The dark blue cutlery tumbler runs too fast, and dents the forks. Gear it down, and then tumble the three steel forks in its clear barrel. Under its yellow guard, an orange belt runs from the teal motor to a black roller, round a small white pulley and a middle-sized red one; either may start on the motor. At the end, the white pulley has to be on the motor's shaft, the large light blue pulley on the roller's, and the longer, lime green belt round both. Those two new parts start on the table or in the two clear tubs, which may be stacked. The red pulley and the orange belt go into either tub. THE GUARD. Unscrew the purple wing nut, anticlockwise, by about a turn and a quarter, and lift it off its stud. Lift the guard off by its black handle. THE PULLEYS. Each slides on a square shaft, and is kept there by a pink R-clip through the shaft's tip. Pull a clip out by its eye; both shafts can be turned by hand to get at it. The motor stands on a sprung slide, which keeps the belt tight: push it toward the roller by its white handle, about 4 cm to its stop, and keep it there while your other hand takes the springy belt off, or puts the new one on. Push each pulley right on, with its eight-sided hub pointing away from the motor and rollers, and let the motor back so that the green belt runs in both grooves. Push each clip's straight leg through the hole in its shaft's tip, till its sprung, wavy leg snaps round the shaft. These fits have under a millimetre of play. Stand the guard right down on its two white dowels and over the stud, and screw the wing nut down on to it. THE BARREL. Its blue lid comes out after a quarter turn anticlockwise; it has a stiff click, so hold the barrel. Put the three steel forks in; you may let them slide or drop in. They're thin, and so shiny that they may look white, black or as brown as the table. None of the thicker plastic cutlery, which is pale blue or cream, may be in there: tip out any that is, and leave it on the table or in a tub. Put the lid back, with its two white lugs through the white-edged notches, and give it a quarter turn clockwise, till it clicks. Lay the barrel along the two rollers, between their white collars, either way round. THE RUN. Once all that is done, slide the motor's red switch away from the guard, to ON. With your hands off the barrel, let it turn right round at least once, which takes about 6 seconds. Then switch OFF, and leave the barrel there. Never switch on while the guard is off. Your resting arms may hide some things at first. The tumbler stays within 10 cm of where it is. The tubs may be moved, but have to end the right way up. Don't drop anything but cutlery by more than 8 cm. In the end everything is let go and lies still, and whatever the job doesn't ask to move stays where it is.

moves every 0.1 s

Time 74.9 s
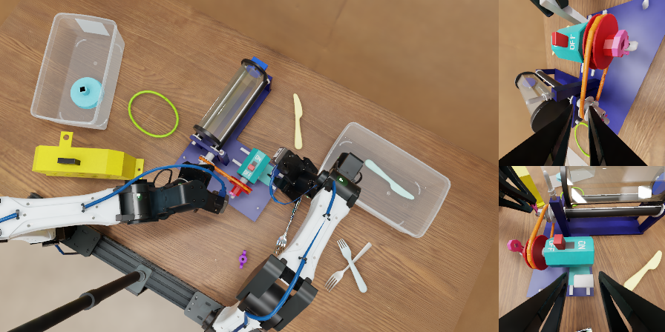C581 R514714283439567542559503581044 L475710282545574550466566433021

hold
hold
hold
R500500500500500500460
R500500501500500500460
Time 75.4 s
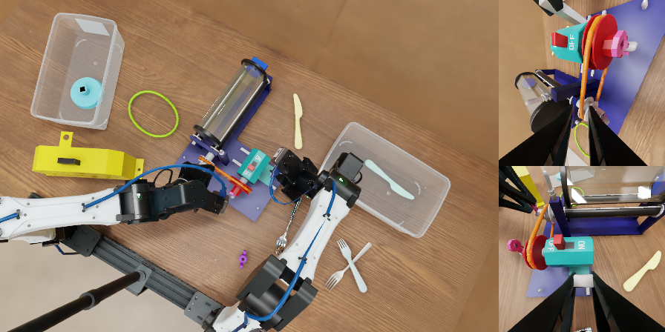C581 R514714283439567542559502581021 L475711282545574550465566433021

R500500501500500500479
R500500501500500500478
R500500501500500500478
R494499505
R488499509
R483499511
R481499513
